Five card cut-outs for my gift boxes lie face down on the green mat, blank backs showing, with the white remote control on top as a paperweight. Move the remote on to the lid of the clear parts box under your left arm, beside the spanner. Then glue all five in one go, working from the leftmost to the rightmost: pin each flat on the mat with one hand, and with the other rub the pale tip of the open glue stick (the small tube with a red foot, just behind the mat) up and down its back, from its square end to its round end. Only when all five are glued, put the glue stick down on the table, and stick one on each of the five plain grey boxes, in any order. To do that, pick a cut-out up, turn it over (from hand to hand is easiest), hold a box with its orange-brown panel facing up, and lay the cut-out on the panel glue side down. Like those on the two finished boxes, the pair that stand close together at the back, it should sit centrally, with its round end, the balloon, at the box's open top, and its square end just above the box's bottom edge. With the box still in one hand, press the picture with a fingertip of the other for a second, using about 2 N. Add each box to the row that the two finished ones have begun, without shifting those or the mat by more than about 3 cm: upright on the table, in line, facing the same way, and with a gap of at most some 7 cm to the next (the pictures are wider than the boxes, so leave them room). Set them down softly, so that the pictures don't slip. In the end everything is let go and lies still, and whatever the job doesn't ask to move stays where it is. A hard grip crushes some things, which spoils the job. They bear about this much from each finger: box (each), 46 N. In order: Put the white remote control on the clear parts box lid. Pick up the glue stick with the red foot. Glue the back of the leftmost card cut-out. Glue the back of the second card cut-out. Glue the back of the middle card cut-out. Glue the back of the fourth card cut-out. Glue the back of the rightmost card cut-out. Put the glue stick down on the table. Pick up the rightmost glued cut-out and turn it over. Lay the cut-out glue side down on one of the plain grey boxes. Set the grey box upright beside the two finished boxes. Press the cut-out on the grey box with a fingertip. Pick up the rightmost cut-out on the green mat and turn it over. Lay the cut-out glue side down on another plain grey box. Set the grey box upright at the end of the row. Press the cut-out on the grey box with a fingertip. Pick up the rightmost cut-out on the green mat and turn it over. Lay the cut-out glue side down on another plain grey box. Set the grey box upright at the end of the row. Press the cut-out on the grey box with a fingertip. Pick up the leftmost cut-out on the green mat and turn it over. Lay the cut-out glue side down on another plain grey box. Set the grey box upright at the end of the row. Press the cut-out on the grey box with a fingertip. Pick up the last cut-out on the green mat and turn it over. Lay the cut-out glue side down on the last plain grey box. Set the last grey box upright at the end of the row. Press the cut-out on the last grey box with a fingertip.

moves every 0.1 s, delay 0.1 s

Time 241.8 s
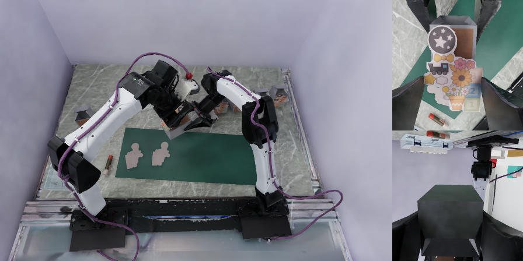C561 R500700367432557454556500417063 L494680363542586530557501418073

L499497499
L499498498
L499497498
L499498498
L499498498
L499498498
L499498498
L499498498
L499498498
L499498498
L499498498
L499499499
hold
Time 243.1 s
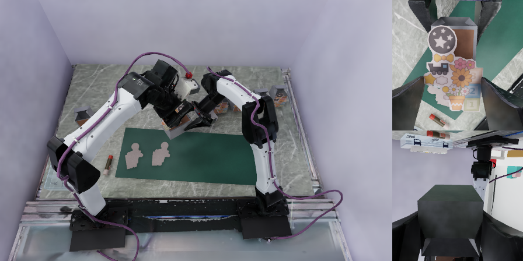C561 R500700367432557454556500417063 L494679363542585531557501418073

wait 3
L501504500
L503506501
L507511504
L510513506
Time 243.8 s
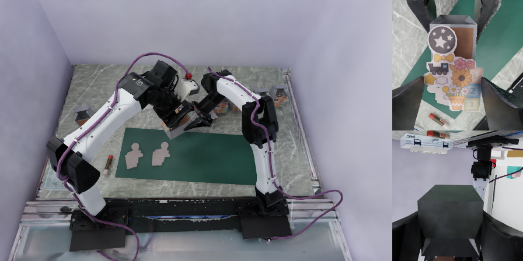C561 R500700367432557454556500417063 L494680363542586530557501418073

L511512507
L512513509
L512512510
L512514511501500500500
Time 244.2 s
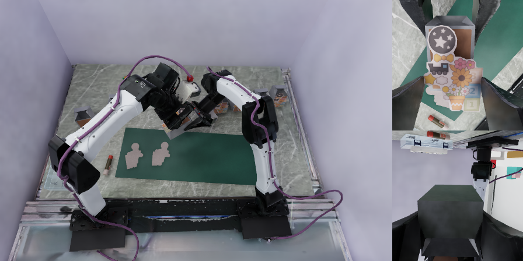C561 R500701367432558454556501417063 L495682363542586529556501417073

L512515511
L511514511
L511516510
L510516510
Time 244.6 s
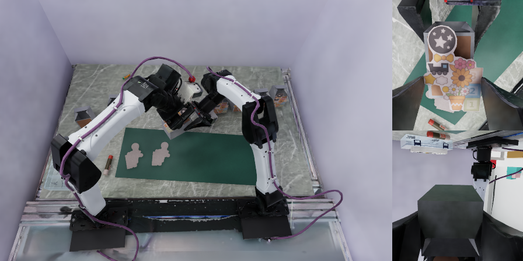C561 R500701367432558454556501417063 L497684364542586530556501417073

L509514509
L508512509
L507510509
L506510508
